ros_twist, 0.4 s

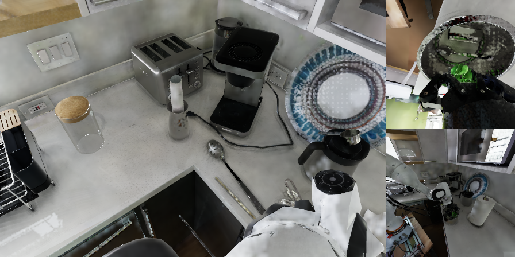R 400 -367 71, -3 -43 -90, 100 -5 -1, 58. Camera 92 -54 802, 62 23 -75, 35 -94 0

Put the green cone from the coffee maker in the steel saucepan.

twist: {linear: {x: 0.000, y: 0.000, z: -0.033}, angular: {x: 0.00, y: 0.00, z: 0.00}}
gripper: {position: 0.019}
